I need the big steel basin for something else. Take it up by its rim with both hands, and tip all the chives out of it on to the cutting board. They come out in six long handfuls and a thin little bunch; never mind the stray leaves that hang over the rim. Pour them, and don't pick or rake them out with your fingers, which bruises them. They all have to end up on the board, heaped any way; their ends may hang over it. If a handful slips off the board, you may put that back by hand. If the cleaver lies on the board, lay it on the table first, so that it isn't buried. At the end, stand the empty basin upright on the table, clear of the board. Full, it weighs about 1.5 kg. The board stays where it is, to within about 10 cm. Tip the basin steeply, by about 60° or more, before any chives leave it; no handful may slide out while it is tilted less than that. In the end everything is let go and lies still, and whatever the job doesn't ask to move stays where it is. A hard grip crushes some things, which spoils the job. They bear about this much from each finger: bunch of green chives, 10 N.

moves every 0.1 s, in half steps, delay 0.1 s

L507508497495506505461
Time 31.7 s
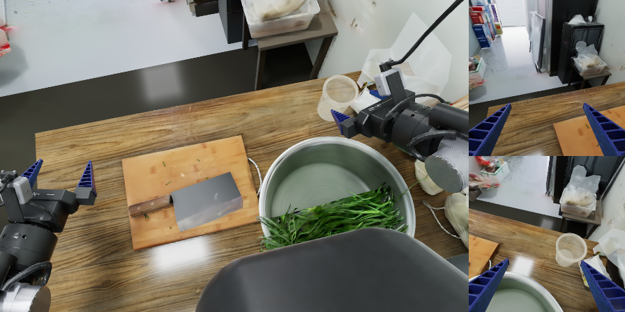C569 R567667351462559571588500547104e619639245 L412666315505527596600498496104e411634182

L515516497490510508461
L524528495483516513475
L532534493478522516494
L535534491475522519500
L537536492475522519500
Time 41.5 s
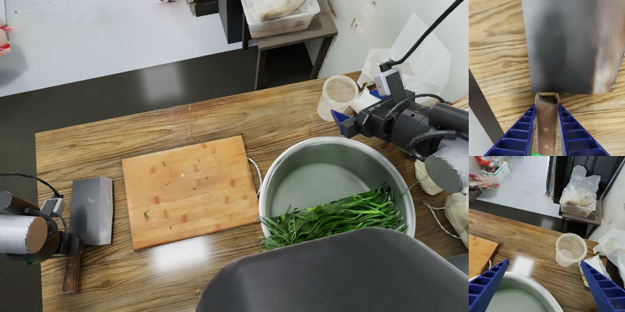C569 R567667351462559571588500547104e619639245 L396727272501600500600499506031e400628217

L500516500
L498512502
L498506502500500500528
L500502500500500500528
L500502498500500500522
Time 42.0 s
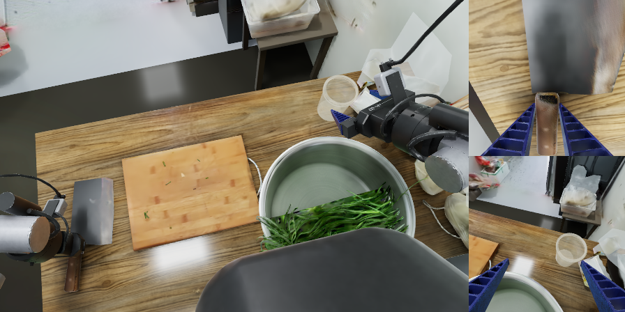C569 R567667351462559571588500547104e619639245 L396730272501600500600499506044e401629218

L500502498500500500505
hold
hold
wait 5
R511506488494502501460 L500480500
R520512474487504501460 L500460500
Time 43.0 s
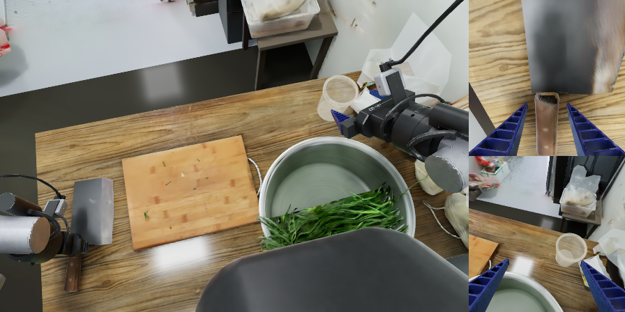C569 R567667350462560571589501547097e619639245 L396729272501600500600499506057e400629217

R534520458483508504460 L507442506
R540524449478508506476 L517434506
R533518462483506502489 L513450505
R532516464483508502500 L527460506500502498489
R539524451479508504500 L545458508498502498489
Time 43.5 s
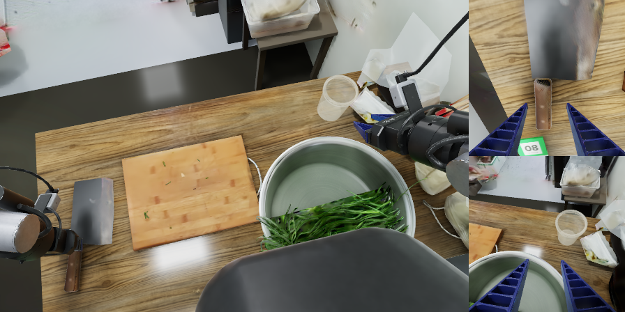C569 R574672340463569563591511540047e622635239 L399717272501600500600499506055e397623215

R538522455479508502500 L546460514500502498493
R538522457481508502500 L550468515
R538522455481508504500 L561472513500502498500
R541524452477508503500 L568474517
R526514473487506501500 L541484511
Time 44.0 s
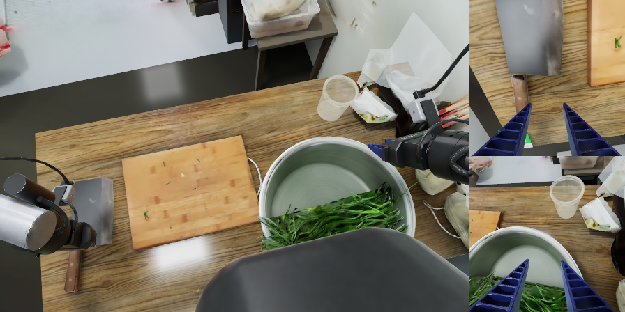C569 R583678328465578551593522531047e625632234 L413708275502600500600498506047e397622218

R526514473487506501500 L541484511500504498500
R531520460481508504500 L555480510
R541522454479508504500 L570476517501504496500
R527514471487506501500 L541484511
R527514471487506501500 L541484509
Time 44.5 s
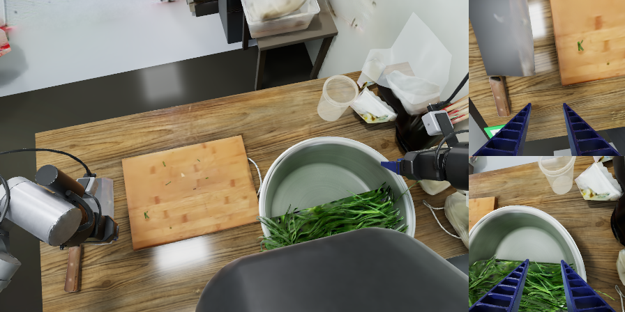C569 R590682319465584541593528522047e627629230 L426704278504600500600496504047e399624223

R533520460483506504500 L557478510498502498500
R541524454479508504500 L570474517
R527514471487506501500 L539484510e502490527
R525512471487506501500 L539486508e502484529
R532518458481506504500 L553478511500502500500
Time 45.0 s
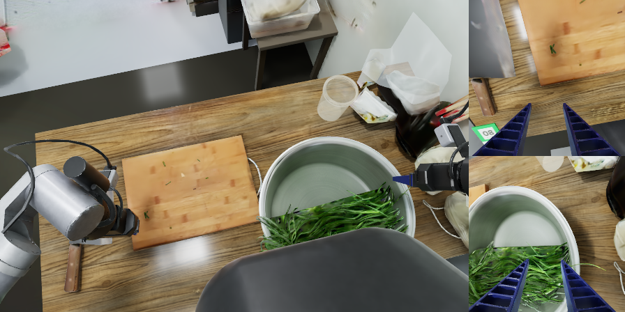C569 R597686310464588531593533513047e628626228 L438699281505600499600495504047e401626230

R539524451479508504500 L571474513501504496500
R524514473487506501500 L541484509
R522512474487504501500 L541488509e507486534
R528516465483506502500 L557486510498502498500e514484548
R534520456481508504500 L566482516
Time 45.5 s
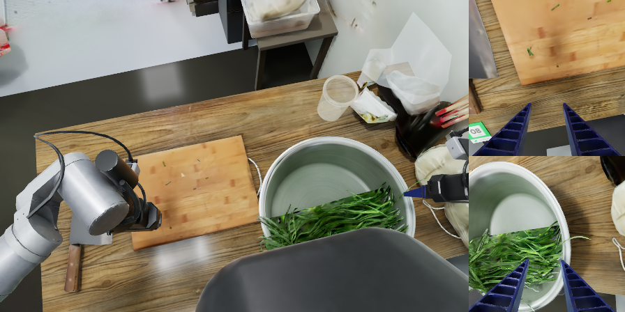C569 R604691301463591520593537504047e629624227 L452695283507600499600493503047e405625239

R526516465485506503500 L568488515500504498500
R522512474489504502500 L568492515
R517510477489502502500 L568494515498502498500e532490552
R512508484494502501500 L568498517e532482552
R503502495 L566500516500504498500
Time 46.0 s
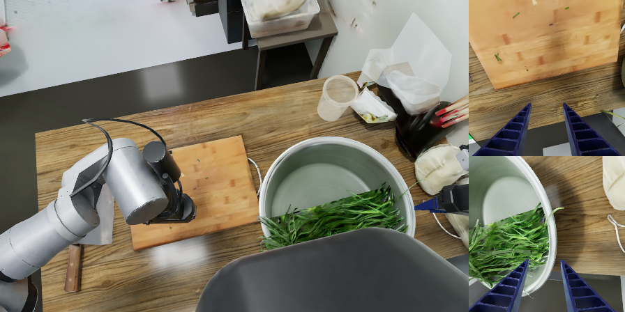C569 R610694294462592511592539495047e629623226 L470693287509600499600491502047e413626251

L568500515
L539498510
L539500510e524484530
L556502514500500500500e537482539
L570498515500504498500
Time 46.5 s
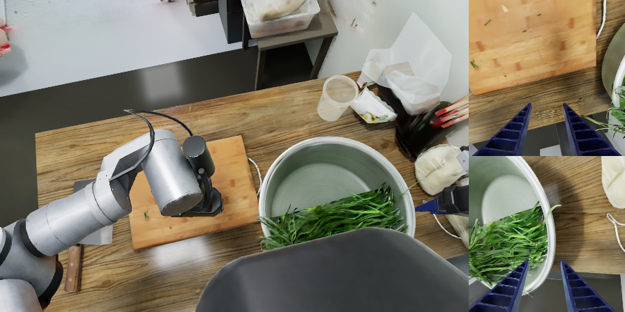C569 R610694293462592511592539495047e629623226 L484693290510599499599490500047e423625260

Re504490501 L539498508
Re506490501 L539500508
L556502514498500498500
L570500515e554488532
L539500510e530482523
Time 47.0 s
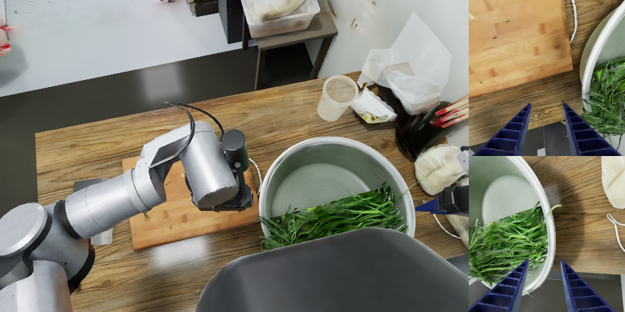C569 R610694293462592511592539495047e630622226 L500693293513599498599487499047e434625267

L533498509
L539500510500502498500
L543500509
L531500509
L525500505
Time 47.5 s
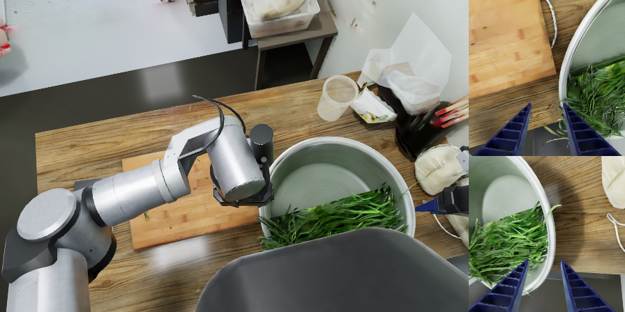C569 R610694293462592511592539495047e630622226 L510693296514599498599486498047e442623271

L519500506
L517500506
L515498505
L511498504e509486508
L511500504e507486508
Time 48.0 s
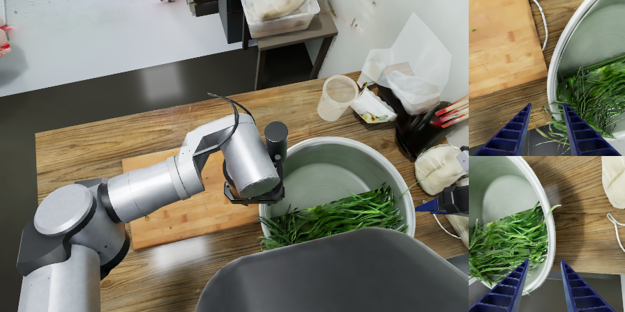C569 R610694293462592511592539495047e630622226 L515693297514599498599486498047e447623273

L509500504
L512500501498502498500
L508498502
hold
hold
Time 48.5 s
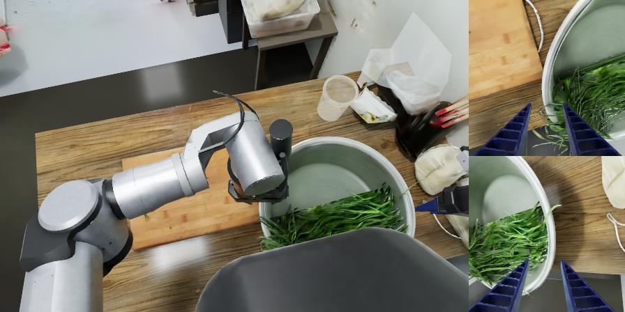C569 R610694293462592511592539495047e630622226 L517693297514599498599486497047e449622274

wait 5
R497516505 L504518501502502502500
R494534511 L508536502
R489548514 L508554502502504502500
R485550513 L505560503
R486536507 L504544499502502502500
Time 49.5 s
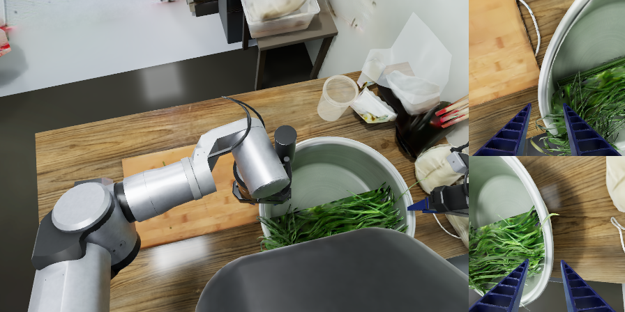C569 R609701295462592511592539495047e629625228 L519701298514599499599486494047e452624273

R490524506 L500536498
R493518505 L502534498
R493514503 L500532498
R495512503 L502526500
R497510503 L500520500e507496504
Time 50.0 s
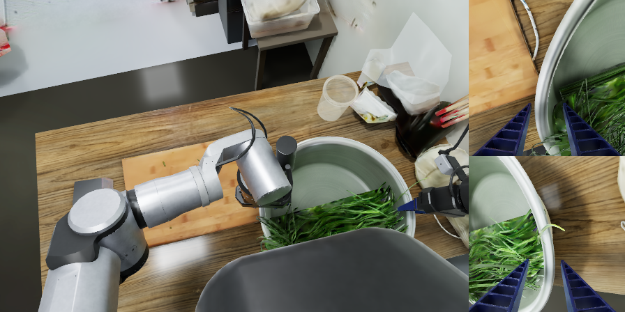C569 R606707296462592511592539495047e627628230 L520709298513599499599487494047e455627271

R499504504 L498518500e505492505
R500502502 L495514503
L498514502
L502514498
L500514498
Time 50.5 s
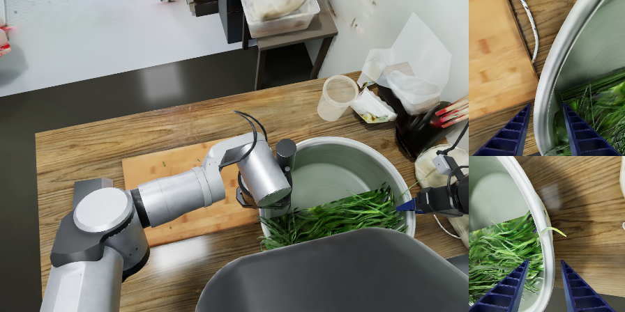C569 R606708296462592511592539495047e627628230 L521713298513599499599487494047e456627272

L498512500
R500500502500500500460 L498508500500500502460
R500500500500500500460 L498504500500500502460
R500500500500500500468 L498502500500500500468
R494496501500500502484 L500500500500500498477
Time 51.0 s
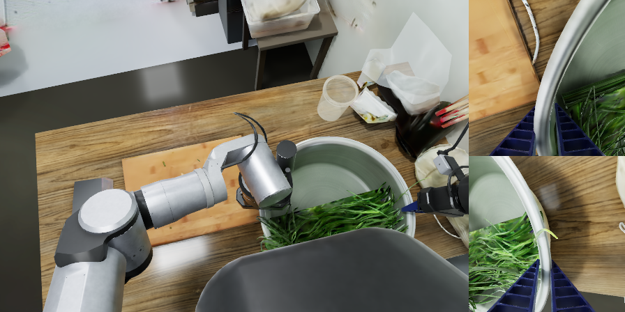C569 R607708296463592511592538495018e627628230 L520715298512599499599488494024e457628271

R494498501500500502484 L500500500500500500477
R494498501500500502484 L502500500500500500477
R494498501
R494498501
R496498501
R496498501
R494498501
R494498501
R496498501
R496498501
R494498501
R494498501
R496498501
R496498501
R494498501
R494490501 L500492500
R496480501 L500482500
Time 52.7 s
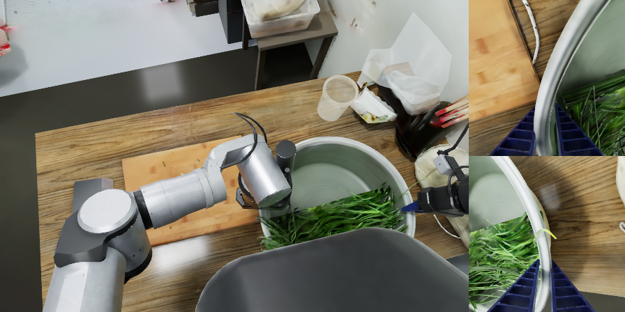C569 R607708296462592511592538494018e627628230 L520715298512599499599488494024e457628271

R496468501 L502470500
R498460502 L504462501
R498458502 L504458501
R498458502 L504458501
R498466502 L502466500
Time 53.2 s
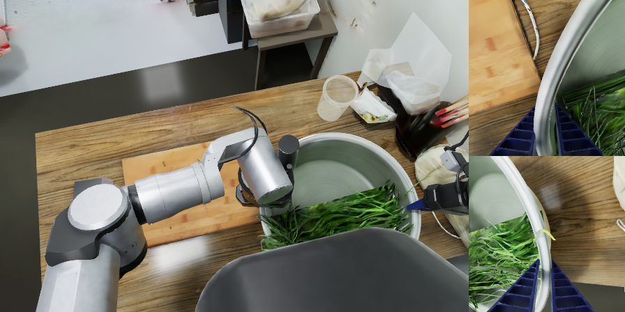C569 R607700296462592511592539494018e629625229 L520707298512599499599488494024e455625273

R498472502 L502474500
R498484502 L502484498
R498492502 L504492501e499486506
R498496502 L502496500e499488504
R498496502 L502496500
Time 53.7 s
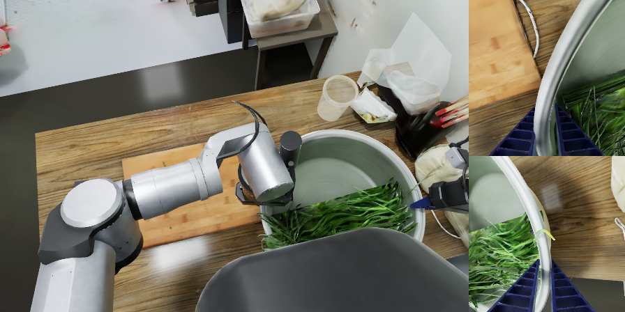C569 R607697296462592511592539494018e629624229 L520703298512599499599488494024e454622274

R498496502 L504496499
R498496502 L504498499
R498496502 L504498501
R498496502 L504498501
R498496502 L504498499
R498496502 L504498499
R498496502 L504498499
L504498499
L504498499
R481494510502498500490 L487496505502498498490
R465492519504496501490 L471494510
R448492532506494501490 L453490519506496499490
R439490538508494500490 L444490521508494500490
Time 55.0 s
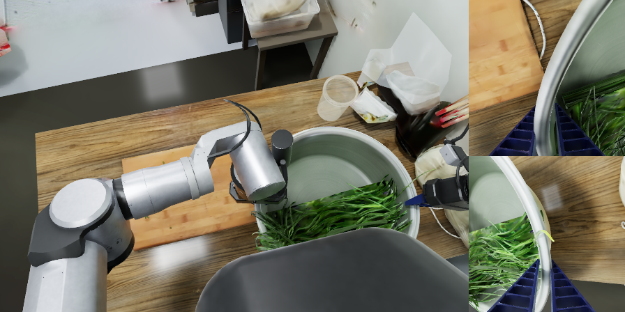C569 R602696299462592512592539496018e629624231 L515703300512599501599488495024e450621274

R453490529508494500490 L458492515504496499490
R453490529506494499490 L458492513504498499490
R443490535506494499490 L449492518506496499490
R434488541510494500490 L442490522508496500490
R457490528508496502490 L463492512
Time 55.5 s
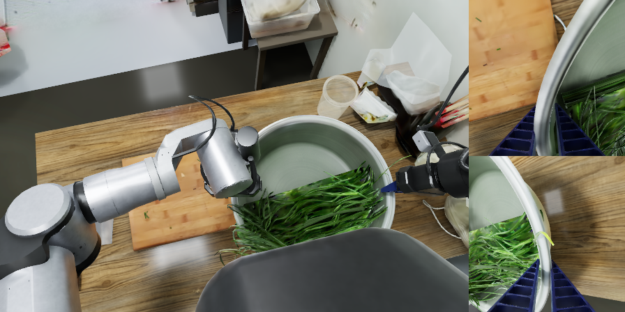C569 R588694306462591515592539501017e628627237 L501701305512599507599488498024e438619271

R457490528508494502490 L463492510504496499490
R445488537508494500490 L452492516507494497490
R433484543512492501490 L440488522511494498490
R457490530508494500490 L465492513506496499490
R459490528510494500490 L465492511506496499490
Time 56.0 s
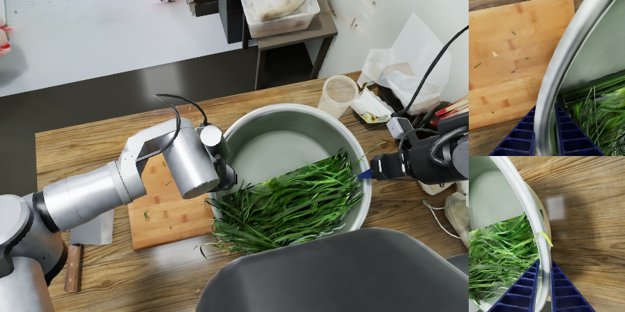C569 R576692314461590519592539508017e626630245 L489699308512598513599487502024e427617267

R447486538512492501490 L454490515510494500490
R435482545514492501490 L444486521514490501490
R457486530510494500490 L465492511508494500490e472504478
R455484529512492503490 L465492509508494500490e473504476
R444482539514490501490 L456490513513492499490
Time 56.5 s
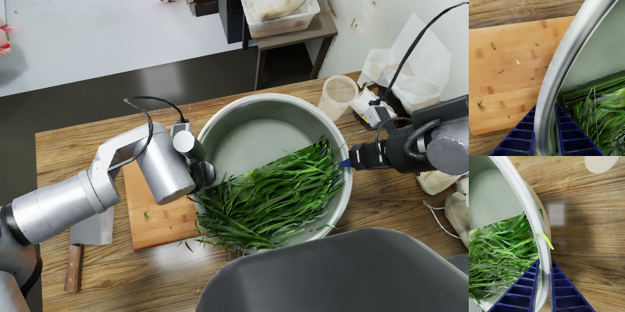C569 R564689321460589523591537516017e622632252 L478697312511597522599487507024e419616262

R435478547518490502490 L447488519515490499490
R458484532512494501490 L467492511511494498490
R457484530512494501490 L467492509510494500490
R446480540514492501490 L458490513513492499490
R435474547518488502490 L449486518515490499490
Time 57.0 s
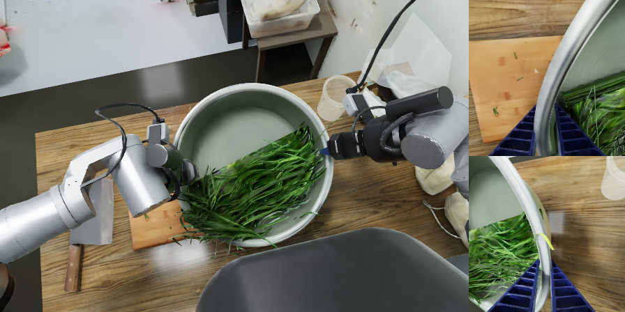C569 R553686329459586529590534526017e617635260 L467696315509594533598486512024e411615255

R456482533512492503490 L467490511510494500490
R456484532512492503490 L467492511510494500490
R444480539514492501490 L458492513515492499490
R433476545518490502490 L449488518516490499490
R456482532512494503490 L469490512511494498490
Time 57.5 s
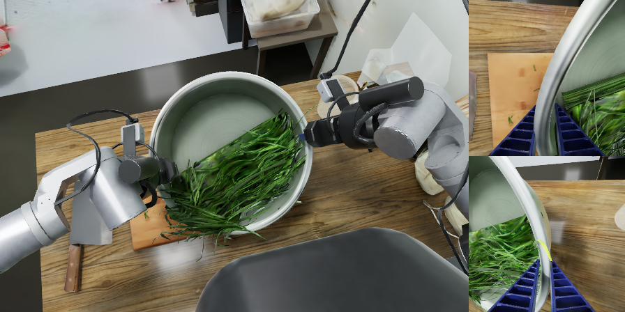C569 R540683338456583535587531537017e610637268 L456694318506590544597484518024e404613247

R457484530512494503490 L469494512511494498490
R444480539516490501490 L457494517515492499490
R433476545518488502490 L449490520516490499490
R452482531514492501490 L466492513510494500490e489506475
R455484529512494501490 L469494512510494500490e491510476
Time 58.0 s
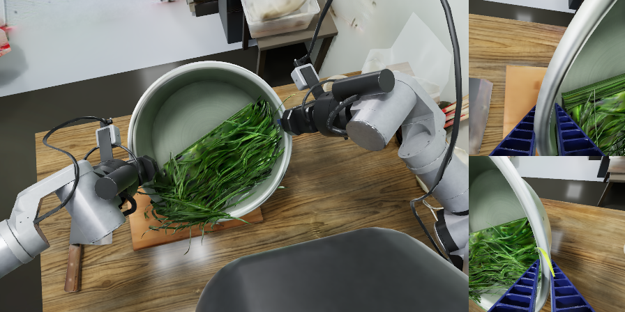C569 R527679346453578540584526547017e603638275 L445694321503585553595482523024e400612240

R443480539516490501490 L460496516515490499490
R431476544520488502490 L451494520518488500490
R453482529514492503490 L468496514513494499490
R451482526512492503490 L466496513511494498490
R441478536516490501490 L457494519515490499490
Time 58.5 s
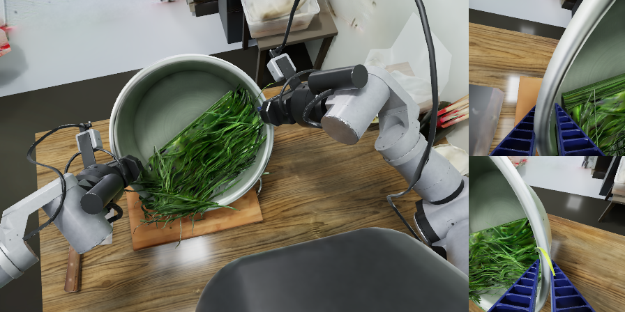C569 R516677353450574545580521556017e595639281 L436694323499579562593478528024e398614233

R430474542518490502490 L448492524518488502490
R451482526512494501490 L466496515512494501490
R450482524514492503490 L466496515512494501490
R438476534520488502490 L457494521518490500490
R433474537520488502490 L452494522518490500490
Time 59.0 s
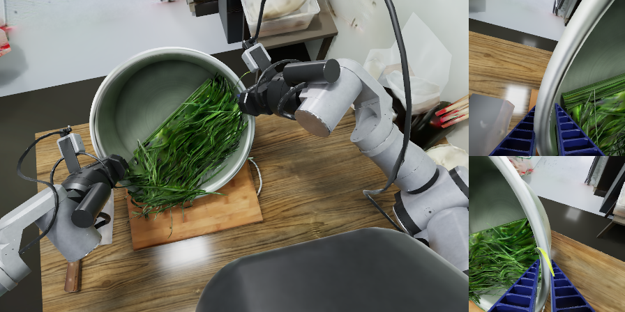C569 R503673360446568550576513564017e586638285 L425695327494570571591475533024e397617228

R438476530522490503490 L456496523522492501490
R441474526528490504490 L456498525526492504490
R459478512529494506490 L469498522528494504490
R475482501529496508490 L479498520527496506490e527566461
R490486488528498510490 L491498512527498506490e534568456
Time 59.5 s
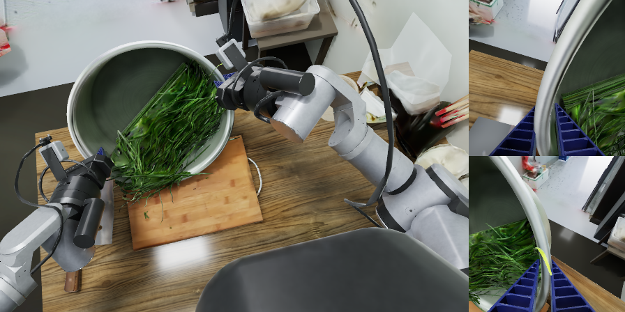C569 R491669366441555559571500571017e581641285 L415696332487553584590470533023e400626220

R496484479528498510490 L494492507527498506490
R500484469527498510490 L498490500525500507490
R503482466527498510490 L501488494525500507490
R505482460525498509490 L503484488523500507490
R505482456523498509490 L503484484522498505490
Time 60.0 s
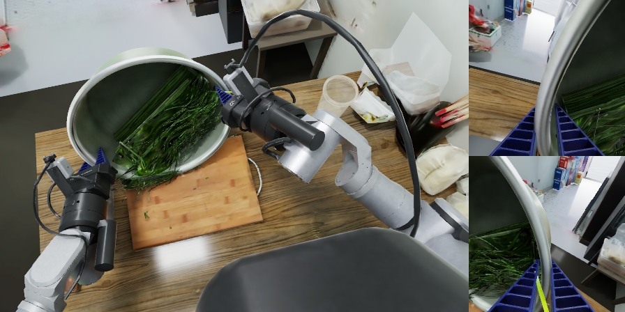C569 R492667360437536569571489570017e586650271 L415695331484531594592470526023e411643208

R505480456523498509490 L503482484523498505490e570552452
R505480456523498509490 L503482484522500505490e586554453
R505484456521498509490 L501482486520500504490
R505484458521498507490 L501482486520498504490
R504488462519500506490 L503484486519498506490
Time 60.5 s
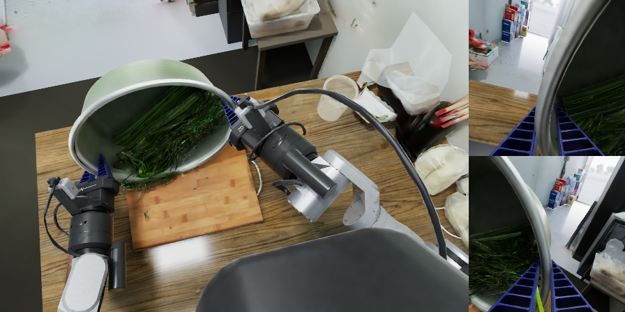C569 R495664350435518574571480567017e590656254 L417693327483513598593470520023e428654197

R504488462519500506490 L503482486521498507490
R506488464519498506490 L504482489519500506490
R508490465519498506490 L506480491519500506490
R507490467519500506490 L506478491519500506490
R507492467517500506490 L506480489519500506490
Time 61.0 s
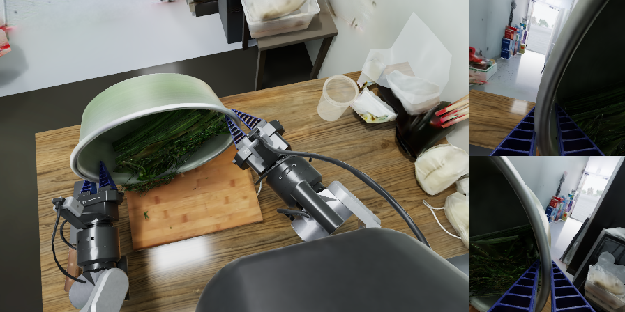C569 R498662341435503576572473564017e589659238 L418691322481497598594472517023e426653197

R510494465517500506490 L506478489519502506490
R510494465517500506490 L506478489521502507490
R509494467517500506490 L506476489521500507490
R511494468518500504490 L508476490519500506490
R513496466518500504490 L511476488518500504490
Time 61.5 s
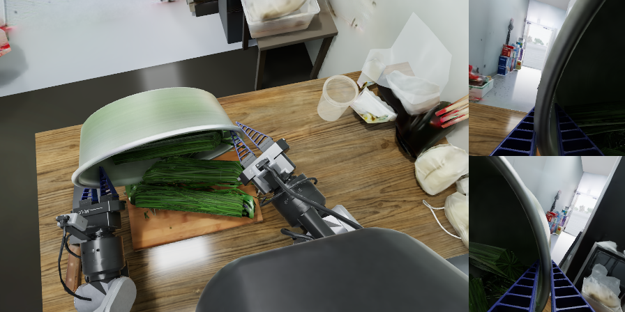C569 R500660332435488575574468559017e586659225 L419688318482481597596475513023e426654200

R513496466516500503490 L511476486518500504490
R513496468514500501490 L511476486518500504490
R513494470514500503490 L511472488515500505490
R512492474514500503490 L510470490515500505490
R510490473512500501490 L509468488514500503490
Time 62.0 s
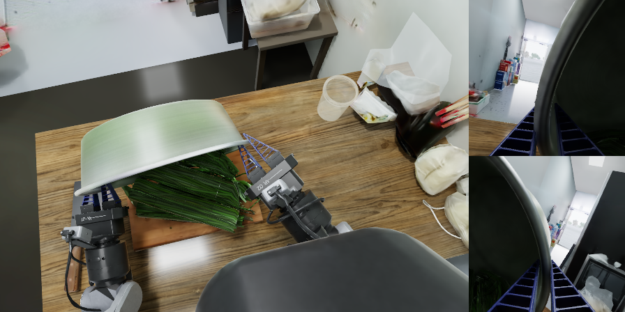C569 R504657324436474572576464554017e584658216 L421683314483468593597478510023e428655201

R507484475510500500490 L508466490512502503490
R507480477510500500490 L508462490512502503490
R506476481510498500490 L506458491512500503490
R506474483508498500490e517494496 L506456491510500502490
R503470486506500499490 L506452493510500500490
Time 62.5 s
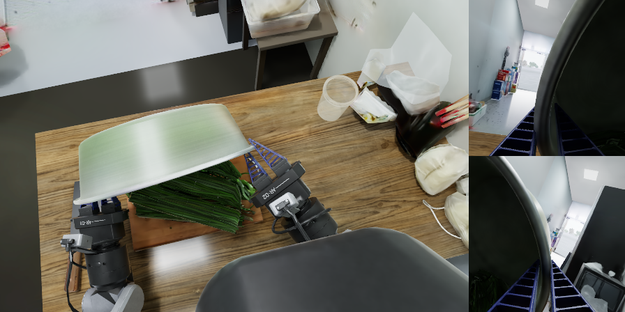C569 R506652320437467570577462551017e585656212 L423676311485460590598480508023e428655200

R501468488 L503452497508500500490
R500468492 L502452500e476484487
R499466496 L502450500e474482486
R494464507 L500452508500502498490
R492462517497498495490 L496452518497500497490
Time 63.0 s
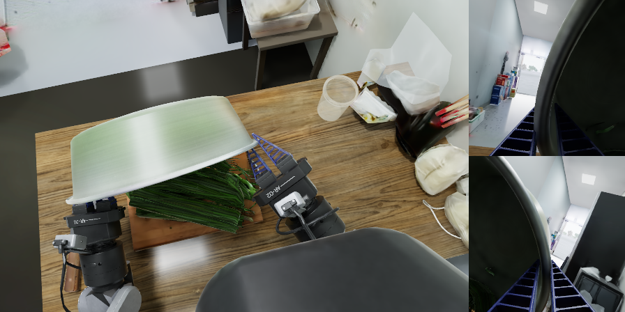C569 R507642319437466570577461551017e588655212 L424666311485458589598480507023e424652196

R485458534493498494490e520508547 L492450529493500496490
R480456545491500494490 L488450538491500494490
R484468527495500495490 L491462525
R487474532493498494490 L492466527497502495490
R483476552485500493490 L489470541489502496490
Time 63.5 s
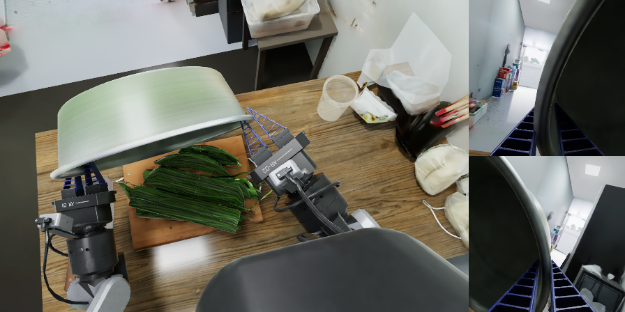C569 R504633328436474572576464554017e590657223 L422659318483467593597478509023e421649194

R480464553489500494490 L489458543491500496490
R484470544493500496490 L490462537493500496490
R488476536495500497490 L494468529495500495490
R489482530495500495490 L495472523497500495490
R493486525495500495490 L496476520497500497490e494498511
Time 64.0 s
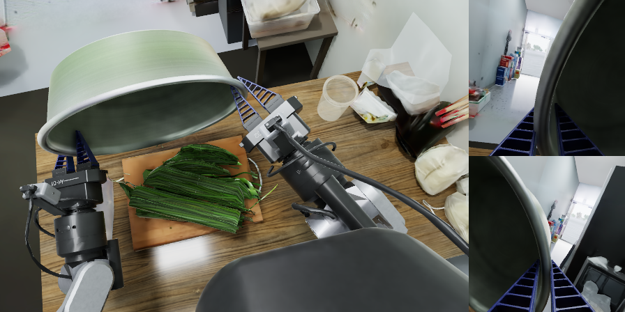C569 R500627339435484574574467558017e590659241 L419654326482478596596476512023e420649195

R494490517 L499478516e490496510
R495492513498500498490 L499478514500502498490
R497496514 L499482512
R497496514498500498490 L500482510500500498490
R497498514497502497490 L500484510
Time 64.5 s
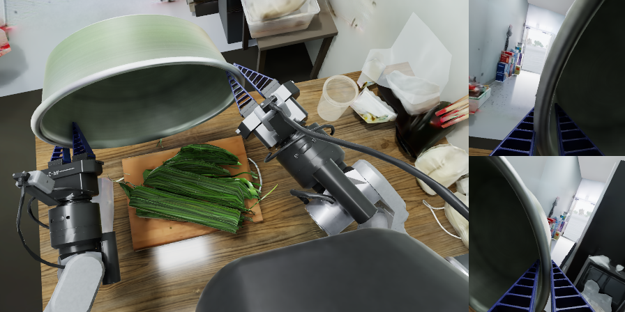C569 R499624343434487574574468560017e589658249 L418652330482481597596475513023e419649197

R497496512 L500482510500500500490
R497498512498500500490 L499482512
R498498510 L500484508500502498490
R499502506 L503488505
L503488503
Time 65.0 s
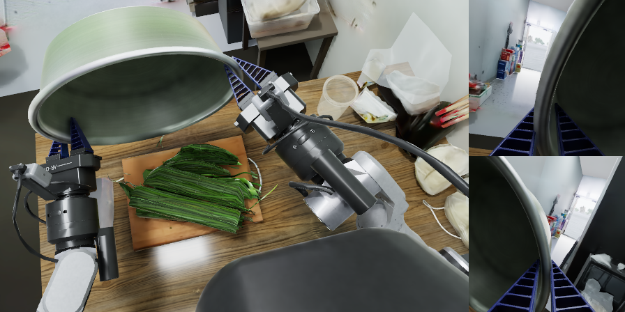C569 R498623346434489575573469560017e589657253 L417651331482484597596474514023e419649198

R502504502 L503490503
R502504502 L503490503
R502504502 L503490503
R502504502 L503492503
R500504500 L502492500
R500504500 L502494500
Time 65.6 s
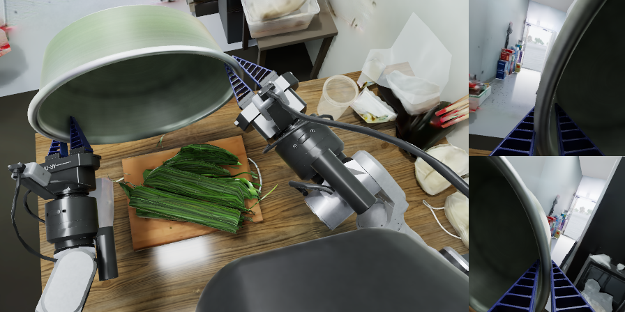C569 R498622346434489575574469560017e589657253 L417650332482483597596474513023e419649198

R500504500 L502496500
R498504500
R498504500
R498504500
R498504500
R512512501492502498490 L514506501494502501490
R526520504486504497490 L528512502488502499490
R541528507480504498490 L544518503482504498490
R552536507474504498490 L554522504476506499490
